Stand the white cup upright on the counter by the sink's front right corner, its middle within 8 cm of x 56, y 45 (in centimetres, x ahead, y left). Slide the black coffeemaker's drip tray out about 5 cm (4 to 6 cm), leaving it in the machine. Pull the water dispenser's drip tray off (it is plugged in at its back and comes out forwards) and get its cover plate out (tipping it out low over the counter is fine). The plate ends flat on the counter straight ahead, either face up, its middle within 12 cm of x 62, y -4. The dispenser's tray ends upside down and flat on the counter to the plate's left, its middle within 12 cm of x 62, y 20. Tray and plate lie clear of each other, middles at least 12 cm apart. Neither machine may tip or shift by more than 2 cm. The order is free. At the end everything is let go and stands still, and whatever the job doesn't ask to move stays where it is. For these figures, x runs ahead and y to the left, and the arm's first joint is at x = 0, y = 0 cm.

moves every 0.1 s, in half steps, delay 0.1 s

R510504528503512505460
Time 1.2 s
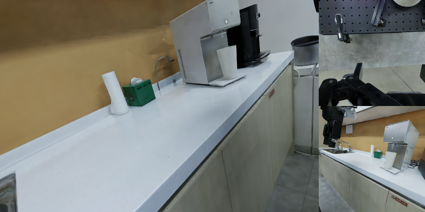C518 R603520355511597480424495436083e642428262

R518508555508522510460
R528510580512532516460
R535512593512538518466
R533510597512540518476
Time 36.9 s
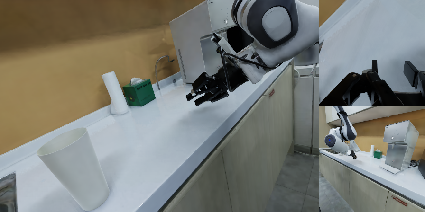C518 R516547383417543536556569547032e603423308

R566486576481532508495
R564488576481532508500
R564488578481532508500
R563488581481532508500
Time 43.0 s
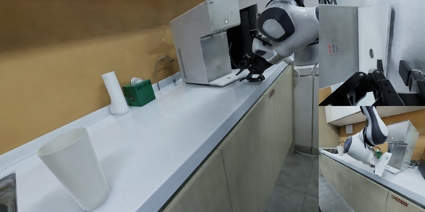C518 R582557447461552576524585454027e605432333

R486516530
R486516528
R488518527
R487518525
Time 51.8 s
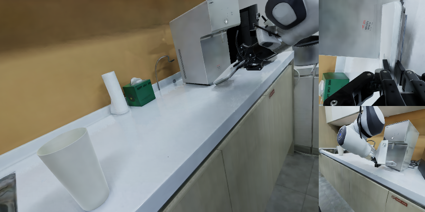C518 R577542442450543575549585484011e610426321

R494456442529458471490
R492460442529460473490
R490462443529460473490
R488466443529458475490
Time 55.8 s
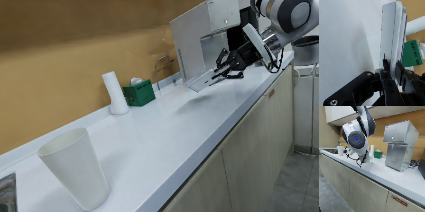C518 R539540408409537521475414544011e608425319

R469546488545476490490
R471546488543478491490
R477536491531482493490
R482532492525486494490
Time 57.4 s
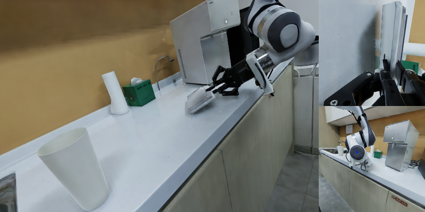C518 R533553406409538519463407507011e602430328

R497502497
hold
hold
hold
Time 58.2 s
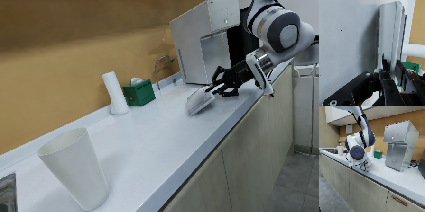C518 R533554406410540518461408507022e602430328

R505512495491498461523
R518502490491498461514
R532496489492500465505
R542492487493500469500
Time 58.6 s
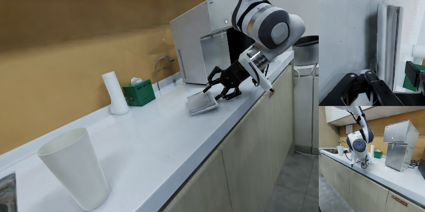C518 R534557406418555516446416510045e600429325

R550492485494500471500
R532480487491500461500
R514468487492502453500
R494458489490502445538
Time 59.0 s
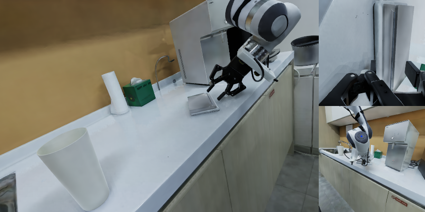C518 R539557406428568512433427514045e601427321

R476452495492502444538
R471460500494502444535
R471472506496504444526
R472486510496504444517
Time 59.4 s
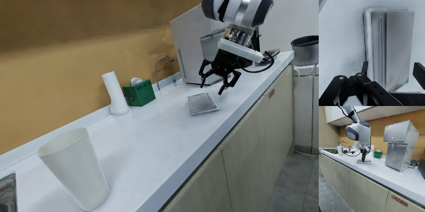C518 R534552405450586506415450516076e600425316

R470492515496504446508
R471498519495504450500
R476504520494504454500
R480508523495504460500
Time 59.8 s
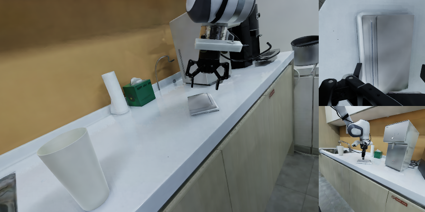C518 R529550404474596504405474518084e597426316

R489508523498504472500
R488506521499502476500
R489504517496502474500
R487502515496500472500
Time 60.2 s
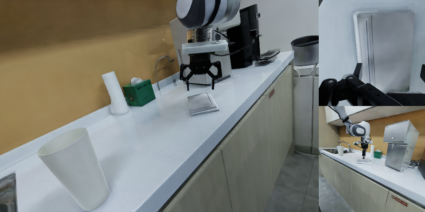C518 R527551405487599501403487519084e592429318

R483500516498500472500
R483502516499500476500
R489504517500500484500
R497504515502500489500
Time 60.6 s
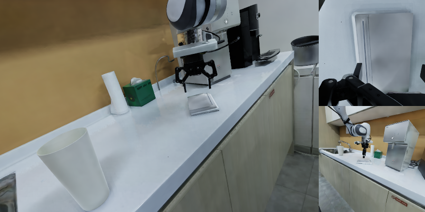C518 R524551406497600499402497519084e589431320

R503502514502500491500
R506500511503500493500
R504498507503500493500
R501498506
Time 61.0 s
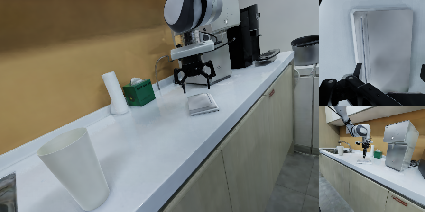C518 R525551407499600500402499520084e587432321

hold
hold
hold
hold
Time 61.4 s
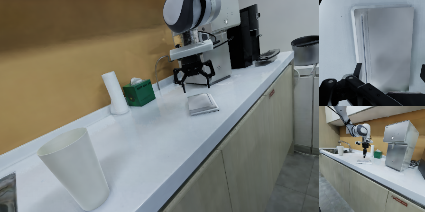C518 R525551408501600500402501520084e587432321

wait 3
R499514496500494502500
R497530495500488500500
R497530497500488502500
R497536497500486502500
R496536501501486504500
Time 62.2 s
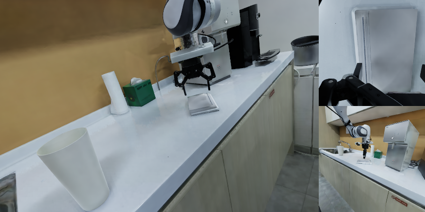C518 R525555407502600499401502517084e585433322

R496528501501488504500
R496526501501492506500
R496524501501494506500
R497522503501494506500
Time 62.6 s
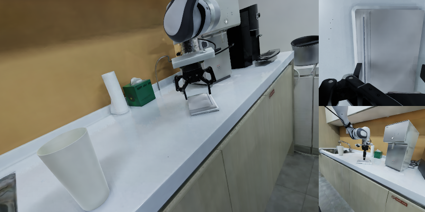C518 R525558407503600499401503515084e584434323

R498522500501494506500
R498524500501494506500
R498524500501494506500
R498520500502496508500
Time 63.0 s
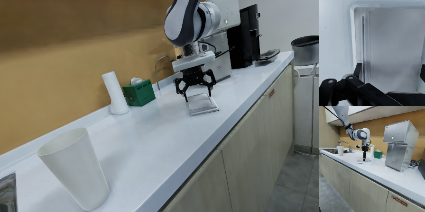C518 R525561407503600500401503514084e583435324

R498514498502496508500
R498508498500496508500
R499504496500496508500
R499504496500496508500
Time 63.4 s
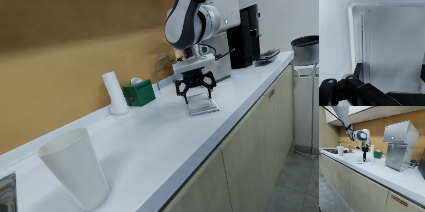C518 R525562407503600500401503514084e582436324

R499504496500496508500
R499502496499496506500
R501500494
R501498494
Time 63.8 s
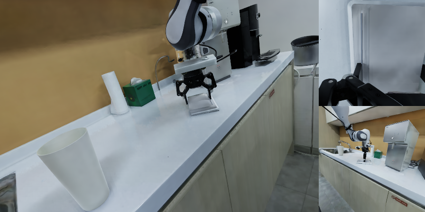C518 R525563408501600500401501512084e582436324

R501496494
R501494496
R501494496
R502494498
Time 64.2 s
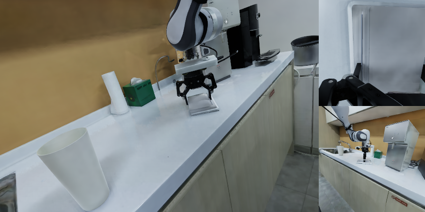C518 R524563407500600500401500512084e583436324

R502496498
hold
hold
hold
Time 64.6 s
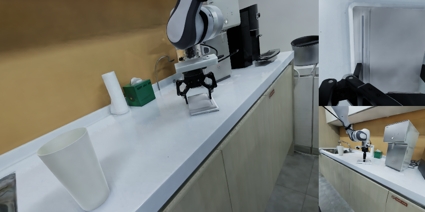C518 R525563407500600500401500512084e583435324

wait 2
R500500500500500500460
R500500500500500500460
R500500500500500500460
R500500500500500500460
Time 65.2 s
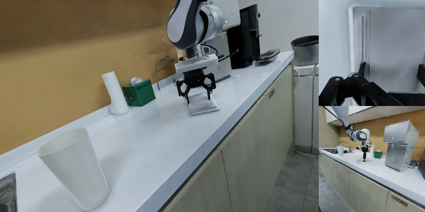C518 R525563407500600500401500512073e583435324

R500500500500500500460
R500500500500500500460
R500482500
R500462500
R490454492
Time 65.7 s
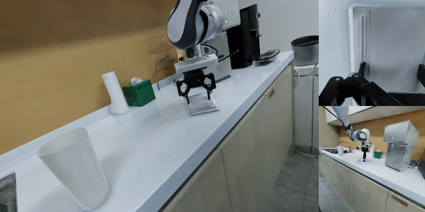C518 R524562407500600500401499512073e584435324

R480450482
R459462464
R444476449
R432488441
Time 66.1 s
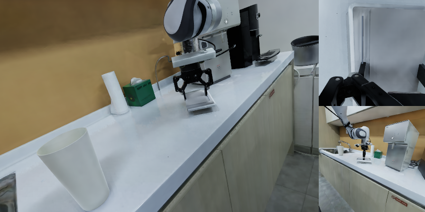C518 R520556403498600500401498510073e585433321

R430494440501504494490
R432496441501504494490
R433496447501504494490
R434496451503504493490
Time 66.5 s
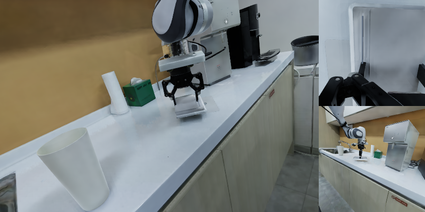C518 R509556392497600499401498510073e583433318

R433494453503506493490
R429496456503506493490
R427498457503504493490
R424500459503504493490
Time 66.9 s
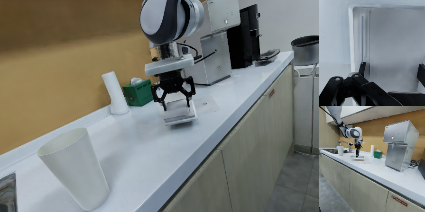C518 R499555383497600499401497510073e580433316

R424504459503504493490
R422506460503504493490
R424508463505504493490
R440508478505504493490
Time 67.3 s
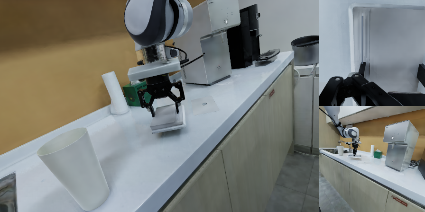C518 R489555374497600498401497510073e577434314

R448510485505504493490
R453512490503506493490
R458512493503506493490
R467520497503504493490
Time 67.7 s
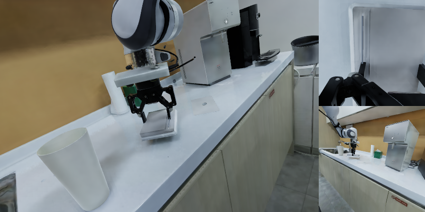C518 R483556369497600498401497510073e575436313

R474528502505504493490
R479530507505504493490
R482530512505504493490
R483528514505504495490
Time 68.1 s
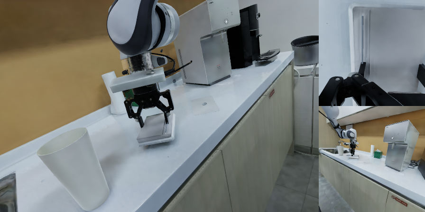C518 R481559367498600498401499510073e572437313

R483528516505504497490
R483528516505504497490
R483524516505504497490
R483518516505504497490
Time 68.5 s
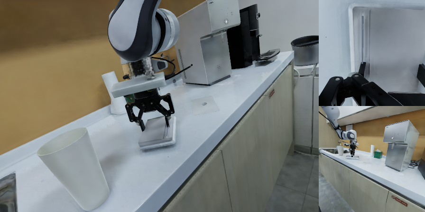C518 R482561367499600498401500510073e571438314

R481514516506504499490
R481510516506504499490
R481508514506504499490
R483508514506504499490
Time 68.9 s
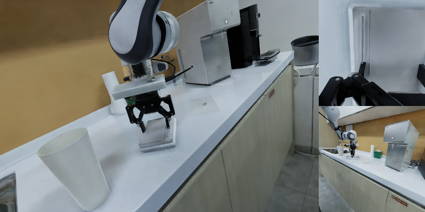C518 R481562368499600498401500511073e570439314

R485508514505504497490
R488508509
R493506506
hold
